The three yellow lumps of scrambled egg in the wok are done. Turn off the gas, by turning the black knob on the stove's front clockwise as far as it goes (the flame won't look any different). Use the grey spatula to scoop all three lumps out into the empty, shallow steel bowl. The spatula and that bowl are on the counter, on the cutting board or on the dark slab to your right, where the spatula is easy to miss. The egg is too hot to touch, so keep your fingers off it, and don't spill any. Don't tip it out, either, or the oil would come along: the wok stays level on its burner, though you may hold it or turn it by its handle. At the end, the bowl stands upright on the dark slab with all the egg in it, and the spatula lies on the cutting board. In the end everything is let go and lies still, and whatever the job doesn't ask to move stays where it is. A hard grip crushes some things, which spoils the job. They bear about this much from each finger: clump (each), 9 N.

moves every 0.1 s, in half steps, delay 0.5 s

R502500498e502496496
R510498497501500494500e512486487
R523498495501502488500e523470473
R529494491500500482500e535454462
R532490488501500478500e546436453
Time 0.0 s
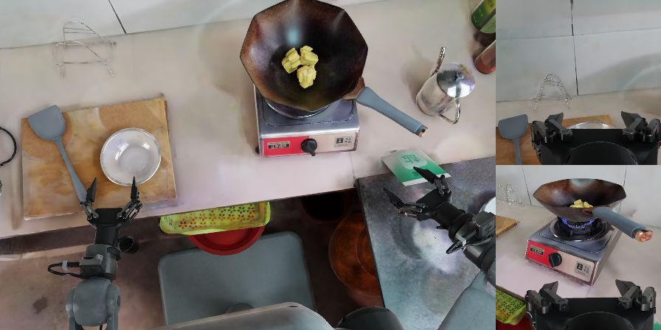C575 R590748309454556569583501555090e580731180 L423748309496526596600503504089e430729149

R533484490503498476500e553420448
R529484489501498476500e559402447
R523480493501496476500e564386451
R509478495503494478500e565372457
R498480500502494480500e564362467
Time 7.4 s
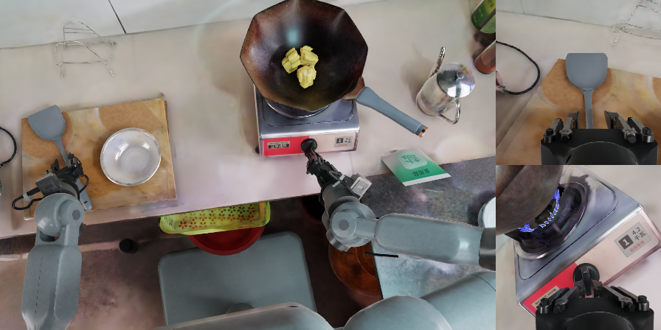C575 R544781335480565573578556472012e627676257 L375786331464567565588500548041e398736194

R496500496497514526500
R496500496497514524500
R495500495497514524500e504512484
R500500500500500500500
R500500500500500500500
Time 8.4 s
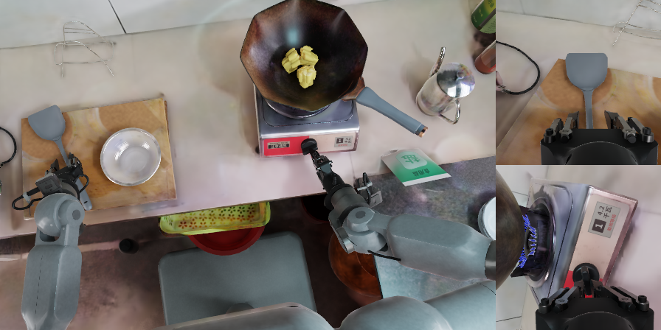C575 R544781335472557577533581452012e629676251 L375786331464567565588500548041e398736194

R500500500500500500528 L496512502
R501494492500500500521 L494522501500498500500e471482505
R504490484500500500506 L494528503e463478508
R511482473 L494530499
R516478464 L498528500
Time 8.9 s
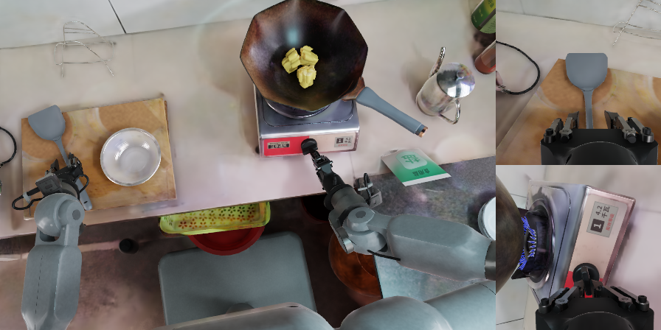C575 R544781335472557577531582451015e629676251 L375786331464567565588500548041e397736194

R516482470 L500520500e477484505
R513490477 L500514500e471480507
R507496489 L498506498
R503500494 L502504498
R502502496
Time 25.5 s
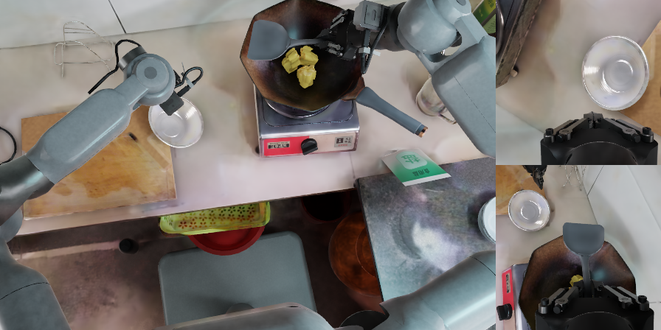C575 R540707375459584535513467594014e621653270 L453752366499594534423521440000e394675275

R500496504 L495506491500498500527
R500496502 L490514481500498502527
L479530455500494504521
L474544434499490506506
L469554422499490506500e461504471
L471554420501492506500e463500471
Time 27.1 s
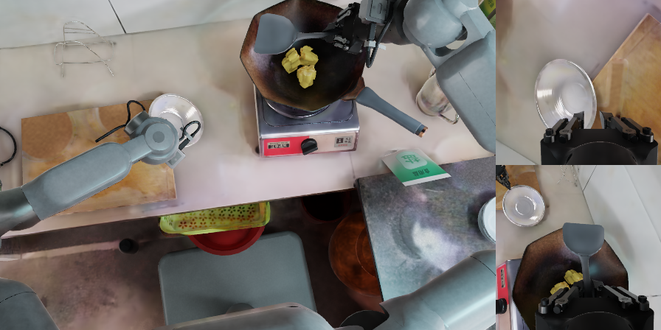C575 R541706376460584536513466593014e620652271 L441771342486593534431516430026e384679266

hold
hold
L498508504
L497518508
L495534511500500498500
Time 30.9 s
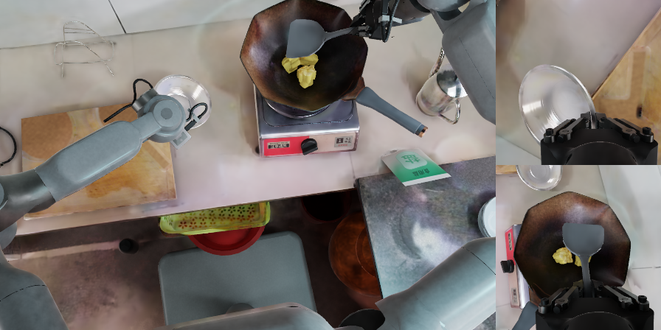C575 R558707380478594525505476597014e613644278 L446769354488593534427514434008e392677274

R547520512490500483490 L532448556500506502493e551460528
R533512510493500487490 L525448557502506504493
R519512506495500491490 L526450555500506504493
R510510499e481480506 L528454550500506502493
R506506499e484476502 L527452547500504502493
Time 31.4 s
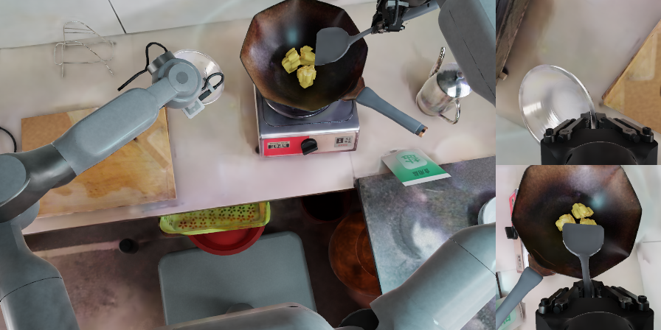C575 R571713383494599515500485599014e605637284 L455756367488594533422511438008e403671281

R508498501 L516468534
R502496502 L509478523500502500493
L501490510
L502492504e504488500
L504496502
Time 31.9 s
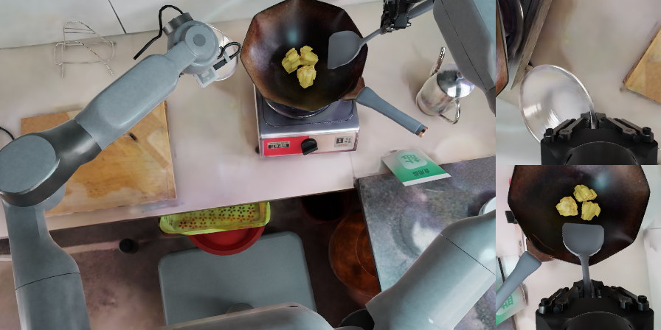C575 R577716385501599510499490599014e599634288 L463745380487593533418509444008e416665287

L500496502
hold
hold
hold
R502512500 L506498501
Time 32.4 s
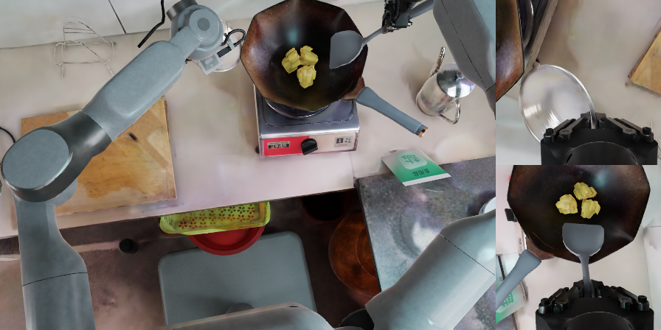C575 R577715385502599511499489599014e598632288 L465742383488594533417508445008e421662289

R502522502504498500490 L512500499
R504546502506496499490 L518502500
R506564499508496497490e515508490 L518502498
R504574496508496499490e517512490 L520504498500500498493
R503570494506496501490 L520504498
R490568497506498517490 L516504498
R479572493505498529490 L514502500
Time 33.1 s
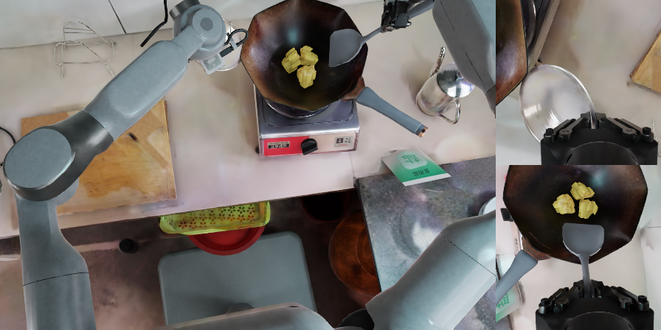C575 R577717387502599514498487599014e599633287 L466741384488593533417509445008e422662289

R474566495506500535490 L508502499
R470564494506502537490 L506502499
R460554495504502535490 L504502498
R454546499504500533490 L504502498e498490500
R443532501502500532490 L504502498e500490500
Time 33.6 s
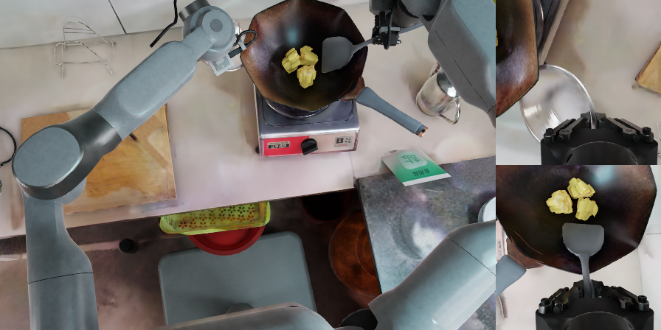C575 R575733388495597522496478597014e605638285 L470741384488593534417509445008e425662290

R442524497496502532490
R444514495490502531490
R444508493487502529490
R460502497490502519490
R472502497493500511490
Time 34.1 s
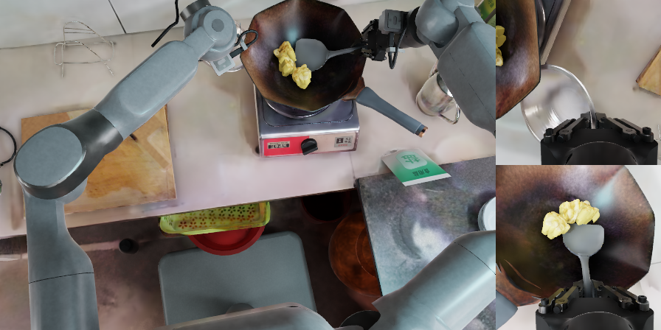C575 R564744389465590527503472596014e611648282 L471742383488594533417509445008e426662290

R482500498497500506490
R490502499
R494502497
R494500497
R494500497
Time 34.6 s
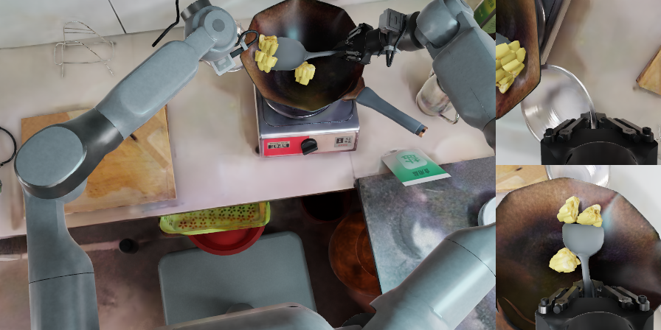C575 R553746388446582522511481598014e609654285 L471742383488594533417509445008e426661290

R494500497
R496502498
hold
hold
hold
hold
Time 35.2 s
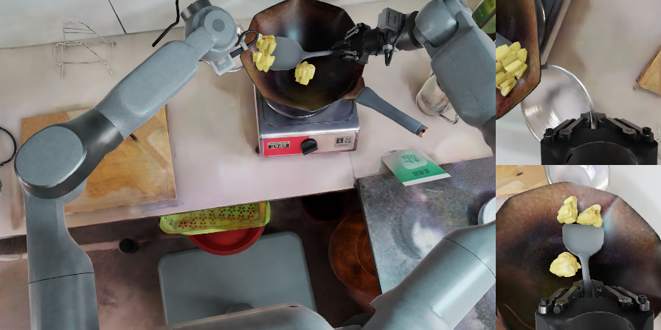C575 R552746388445581521511482598014e609654285 L471742383488594533417509445008e426661290

hold
R490496499499498506490 L500498496
R480492500498498514490 L499498492500502498493
R474486501496500514490 L499498490
R470480500495500509490 L499498490
R466470500495500509490 L501498494
R468468502495500507490
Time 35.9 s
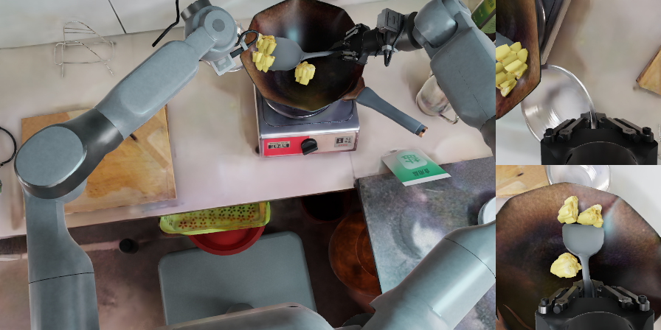C575 R551746388444580521511482598014e609654285 L471742383488594533417509445008e426661290

R477466503495500505490
R481460506
R487456509
R489456507500500502490
R481462506498498496490
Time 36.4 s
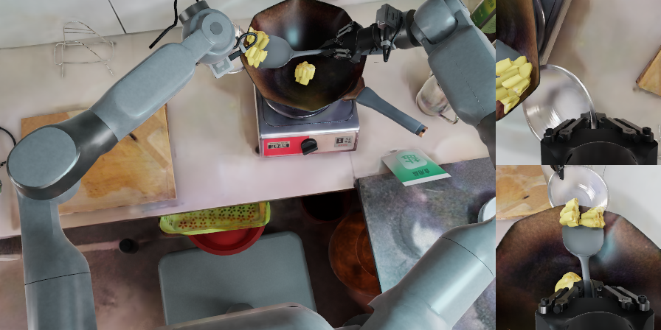C575 R544742387436575517512488598014e608655286 L471741382490593534417510446008e424660289

R477468507499500490490
R471468509500498486490
R469472506500498484490
R467474506498498482490
R467474504498498482490 Le504490500
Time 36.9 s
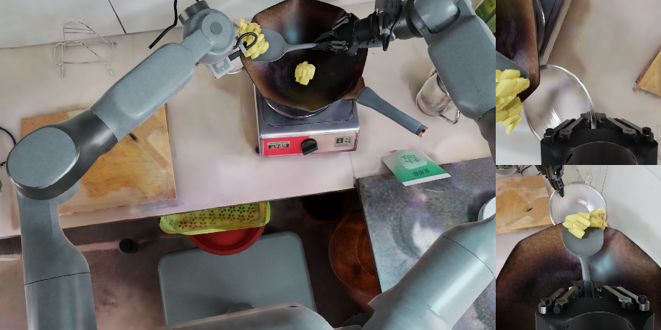C575 R540734387435574515512491599014e606653287 L471741382490594534417510446008e424660289

R467474506500498482490 Le504490500
R467474506500498480490
R467474506499498478490
R467474504498498480490
R475478507500500484490
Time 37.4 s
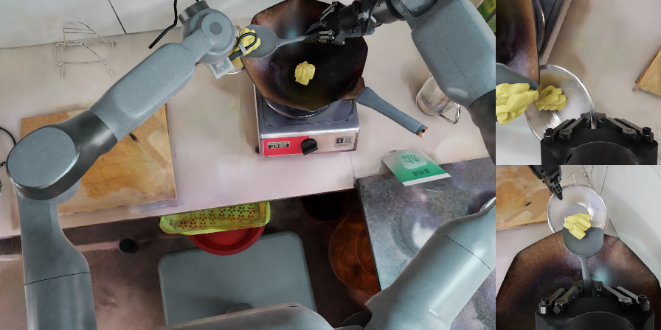C575 R533728388445582513511491599014e601647291 L471741382490594533417510446008e424660289

R487484509499500488490
R497490506501500494490
R503494506
R505498505
R505498505
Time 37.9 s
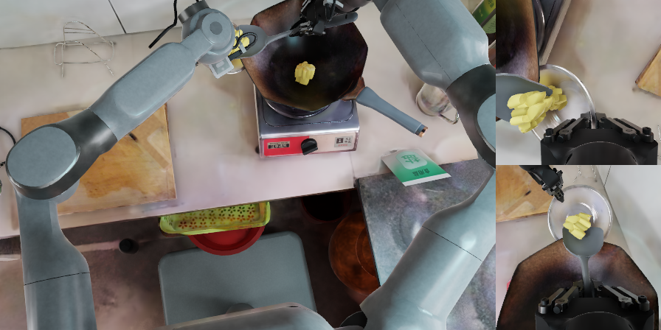C575 R525723388459591511509492599014e592640295 L471741382490594534417510446008e424659289

R506498503
R506498503
R504498502
R504500502
hold
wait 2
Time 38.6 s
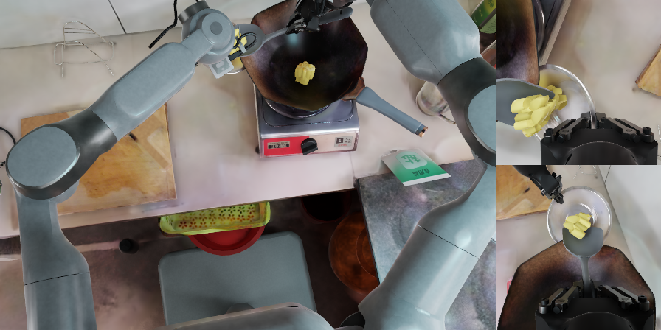C575 R524722389462592511508491599014e588637297 L471741382490594534417510446008e424659289

R496492504499500494490
R488486503497500488490
R469474504499498478490
R461468503497498471490
R455464505497496471490
R455464507497496471490
R467474506499498478490e404464511
R473482505500498484490e425468503
R494492503501498490490
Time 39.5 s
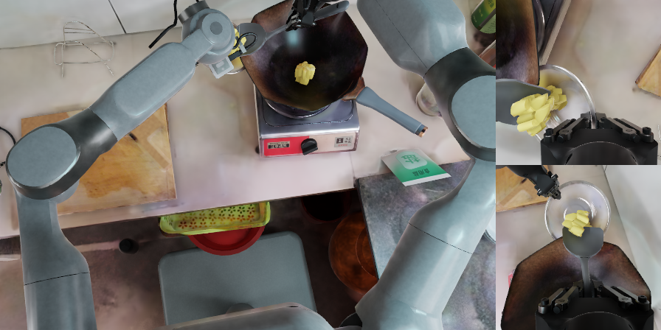C575 R523719390473596510509492599014e581634299 L471741382490594534417510446008e424659289

R496496502
hold
hold
hold
hold
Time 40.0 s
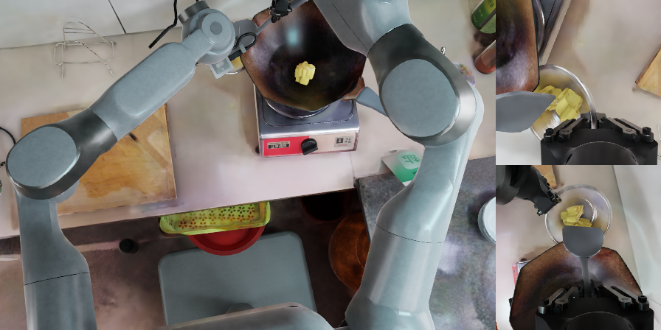C575 R515713391491599508506493600014e562626302 L471741382490594534417510446008e424659289

R513502495500500502490
R527504495499500506490
R565504492501500512490
R594504489502500518490e597490467
R623504482501502522490e616496455
R641506481500504520490
R644508475495506509490
R642510473492508499490
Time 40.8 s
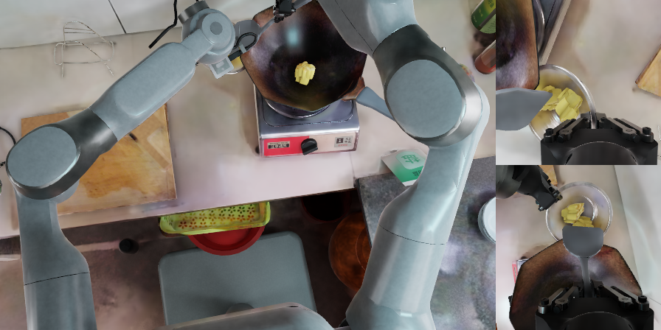C575 R519713390489599508505493600014e565626301 L471741382490594534417510446008e424659289

R635510470487508488490 L500500496
R637510468482512478490 L501500492498500500493
R610520475482510478490 L500498486496500502493
R581530481486506480490 L498498486496498502493
R546552487491504489490e482504512 L499498488
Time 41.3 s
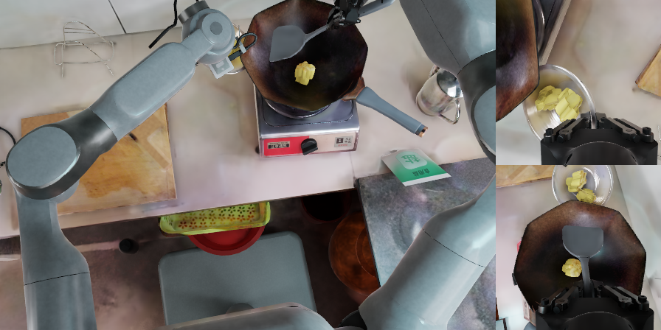C575 R549714385477597506506495600014e588626292 L471741382490594534417510446008e424659289

R521564492496502496490e489508511 L499498490498498500493
R509570495498500500490 L499498494
R495572493497500506490
R482572496498500520490
R472568497500500532490
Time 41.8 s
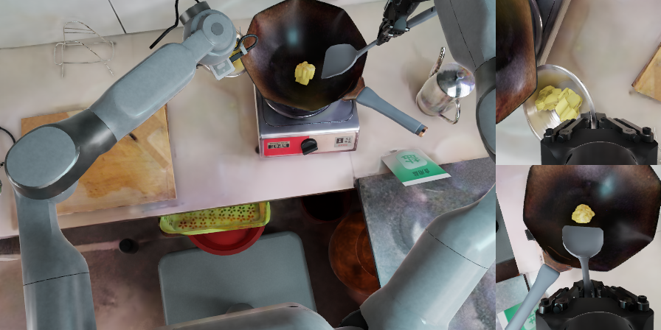C575 R575719379492600495513506599014e590628292 L471741379489594532417509445008e424659289

R472564501502504536490 Le502488500
R468560500502504536490 Le502486500
R455550503502502534490e511552507
R447540504500502532490e503548510
R443528509506500531490
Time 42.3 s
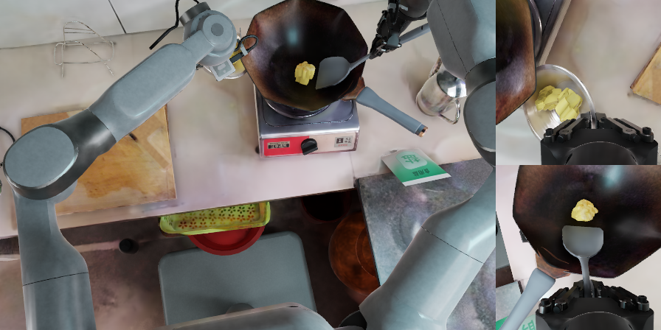C575 R574735379483598495512507599014e590634294 L471741378489594531417508444008e423658289

R440518513512500532490
R444508513517500528490
R444500512519500524490
R450488510516500520490
R457482507510500515490
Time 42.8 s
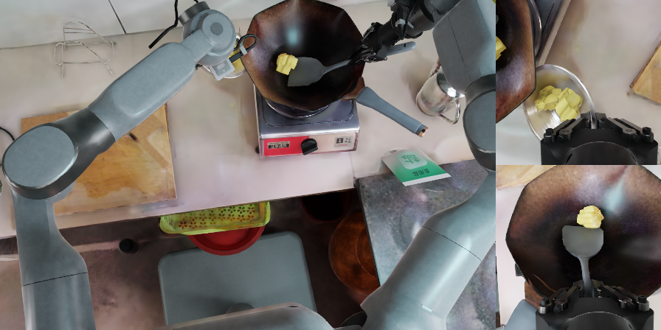C575 R562745381454589498511508599014e595646295 L471740379488594531417508444008e423657289

R463476510509500511490
R463472506507500507490
R469466506507500507490
R471464505505500507490
R481464504
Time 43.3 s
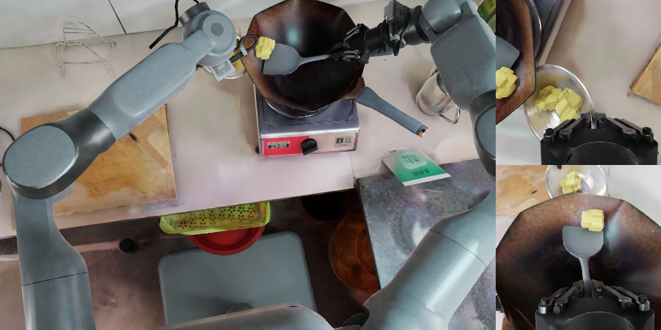C575 R548745386436576511510494599014e601650292 L471741378489594531417508444008e423657289

R486460502
R484460502
R482462502500498498490
R475470503499498492490
R467472504499498488490
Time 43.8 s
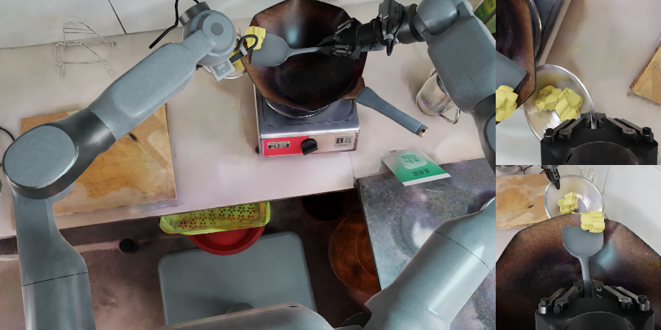C575 R542739387433573515511490599014e602648290 L471741378489594531417508444008e423657289

R462474501500498486490
R464474502500498486490
R463476504498498484490
R463478504498498484490
R459478503500498484490
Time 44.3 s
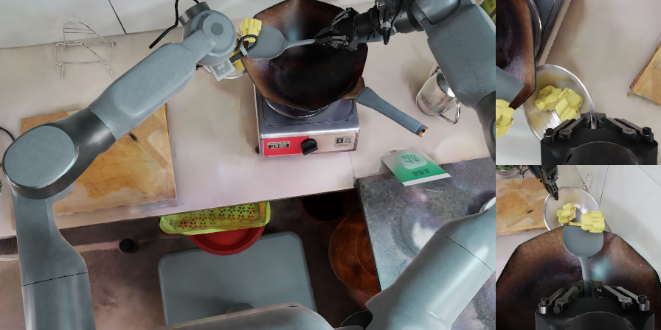C575 R539731388435575514511491599014e601644290 L471741378489594531417508444008e423657289

R462480501500498484490
R462484501498498482490
R461484503498498482490
R461484503498496484490
R463484506498498484490
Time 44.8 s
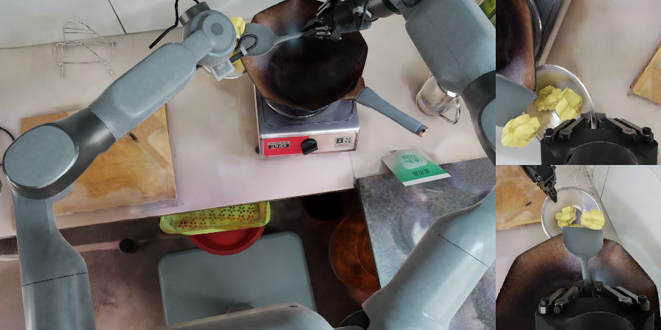C575 R531726389447583513510491599014e594636293 L471741378489594531417508444008e423657289

R471488505499500488490
R477490503501498492490
R492496501
hold
hold
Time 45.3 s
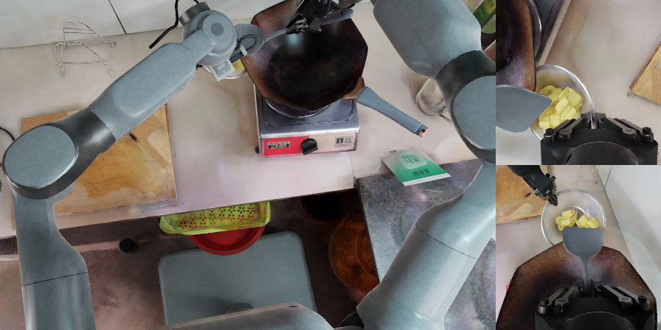C575 R523722389459591511508492599014e584630296 L471741378489594531417508444008e423657289

hold
hold
hold
hold
L494502501501500494493
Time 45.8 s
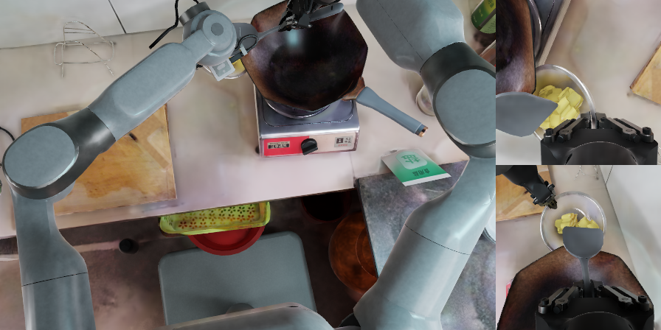C575 R520721390464593511507491599014e579628298 L471741378489594531417508444008e422657289

L490506501501500490493
R500494500 L478514499500500482493
R502490500 L476522497501502474493
R504480498 L468524496501500472493
R506472499 L470524494501500472493
R506470497 L477524491501500474493
R509472495 L475526487501500474493
R510482483499502506490 L493538459503490478493e438544462
R509490475499502510490 L506550430502478484493
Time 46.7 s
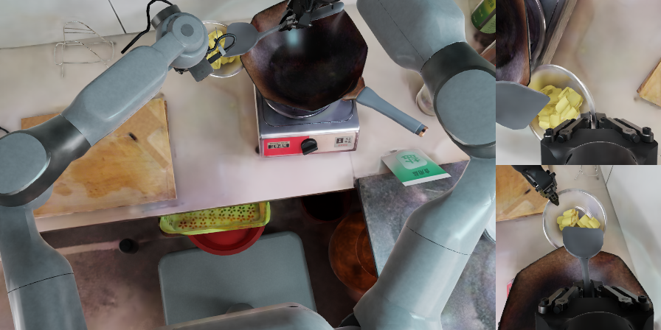C575 R520720390464593510507492599014e579627297 L466744379503594533419521445008e412660286

R513502459498502514490 L536564398502474486493
R512508449498502518490 L541564388503470490493
R513512441496502520490 L542566382501468490493
R513512441498502520490 L542568380501468490493
R511512441498502520490 L538570382501470490493e486582464
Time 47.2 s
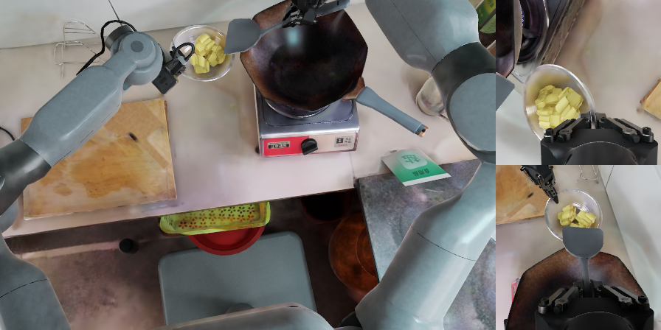C575 R521714387462592510507492599014e582625294 L459751375519591537430539440008e395667277

R513514439496502520490 L538570382501470490493e498652433
R513514441498502520490 L538570380501466490493
R513514441498504520490 L543570378500464486493
R513514441498502520490 L533570391500464486493e605732309
R513514441498502520490 L520576398497466488493e604670319
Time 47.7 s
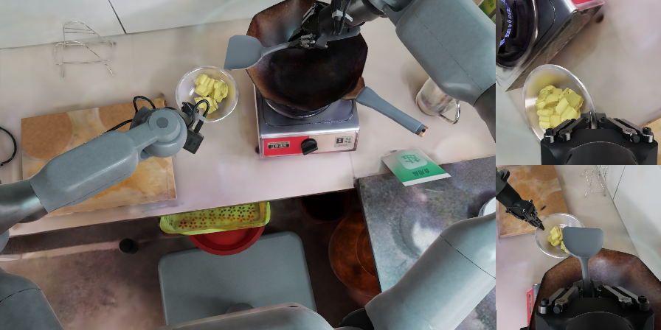C575 R524716375450586510510495599014e598627285 L467767349514588546456547424008e388683267

R510512451498502518490e552548452 L514568431495480491493e571590379
R509508457498502516490 L509550475497494494493
R503504472499502512490 L498530498
R502504480499502508490 L496524498e530522465
R499500492 L500512498e530520471
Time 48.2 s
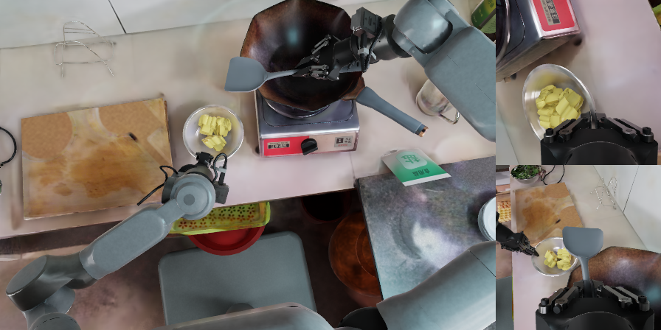C575 R527720360437577508512498599014e613635274 L474782326505585553480553417008e399728240

L501508494
L498502498
hold
hold
hold
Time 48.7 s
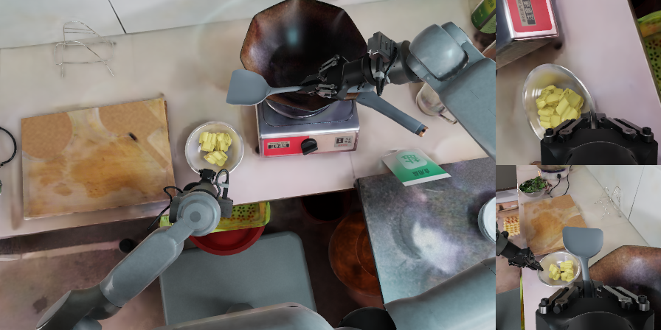C575 R529722352430571509513501599014e621642266 L475791320505585552486552416008e409740223

hold
R486504496 L500502498500500500516
R472510495 L500500498500500500516
R440526483502500504490 L499490494500500500513e527516475
R412540475501500506490 L499482488e534520466
R388554461501498506490 L499470474
R376558459501498506490 L489454471500498498500
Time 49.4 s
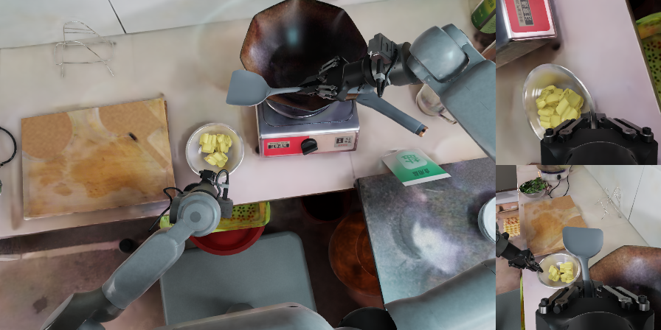C575 R528722352430571509513501599014e621643266 L475792320506585552486552416009e411742221

R371560452501498508490 L442440477503488492500e490504446
R372562455501498506490 L401438482506480487500e485502420
R373564453501496506490 L373438483506476485500
R368562454501496506490e437536575 L371434485506476483500
R369564452501498506490e431546574 L366430488508476485500e470484430
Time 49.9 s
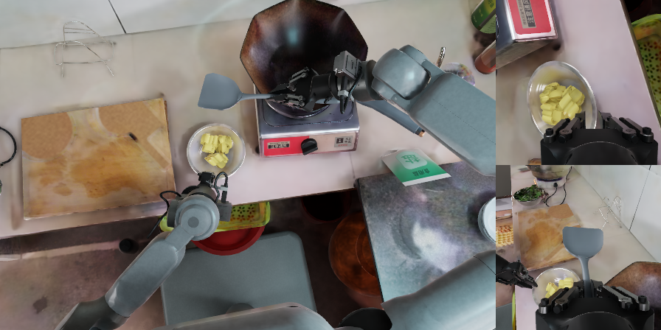C575 R509729350426566514516498599014e617643272 L474787317505586552487552416022e414743215

R367562452501498508490 L364430488508474485500e480484431
R369564450501496508490 L367434484506474483500
R369562452501498508490 L363434486508474485500
R368562456501498508490 L366436488508476487500
R366562454501498508490 L371440487506476487500
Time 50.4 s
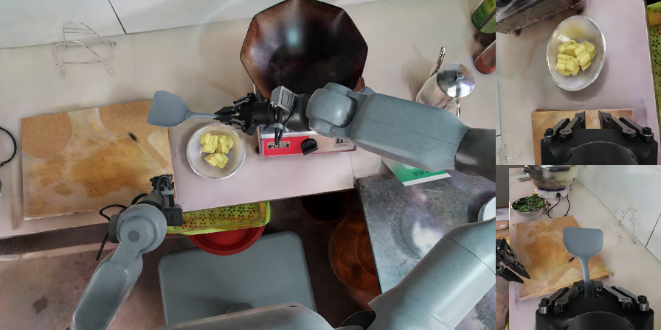C575 R478742343422560518518494598014e604648288 L448771312507583556508555417022e406741200

R366562456503498506490 L391450489505480489500
R366560454503498508490e392590527 L413462490503484490500e464472480
R365560454503498508490e391596515 L443480491501488494500e460470481
R366562456501500508490 L458488495500492498500
R382564458503498508490 L486500496
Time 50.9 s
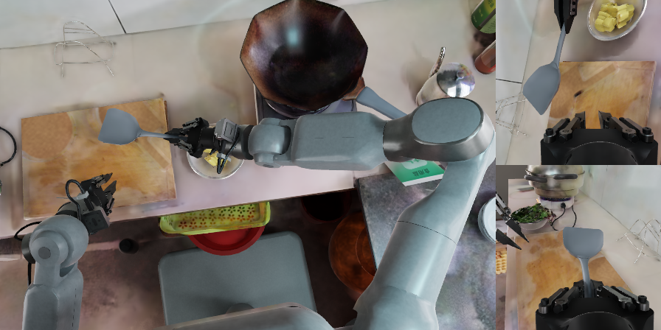C575 R447755335418553521520492598014e582661303 L415755309506578562534557425022e400736187

R398568464503498506490 L492502499e481484492
R439586475 L500504498e477482491
R466594482e464590467 L500506496
R491584491e490580469 L502506498
R501568494 L502504498
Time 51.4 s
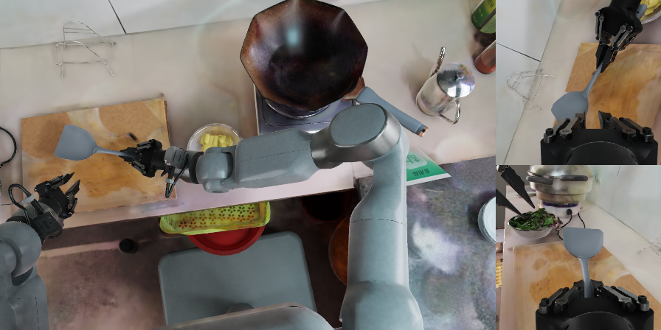C575 R416769328415546524522490597014e557681308 L399747307505576565545557431022e394732183

R498538498 L502504498
R496524496 Le485486494
R496512496e501520490 Le485486494
R497508494e505516493
R498504496
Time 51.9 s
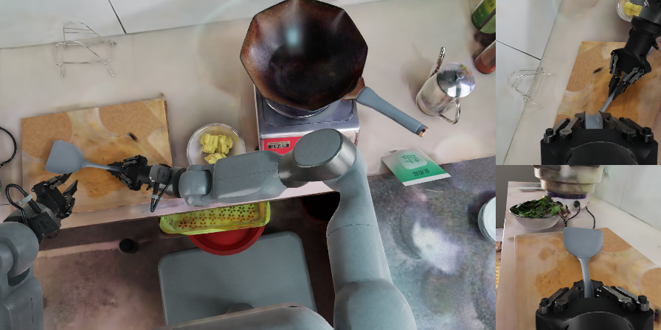C575 R405788324414545524521489597013e544698303 L399747307505576565545556431022e392730182

hold
hold
hold
hold
hold
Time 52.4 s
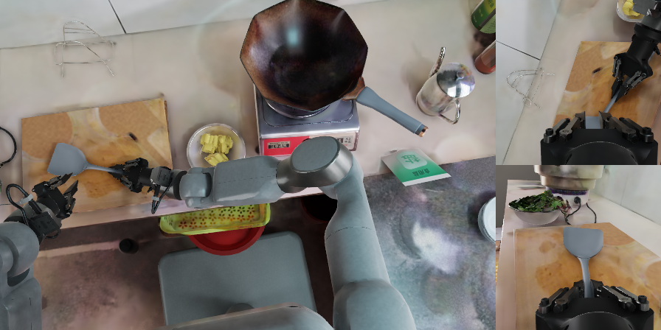C575 R404792324414544524521490597013e543703301 L399747307505576565545556431022e390728182

hold
hold
R500500500500500502514
R500500500500500502511
R502500500500500500508
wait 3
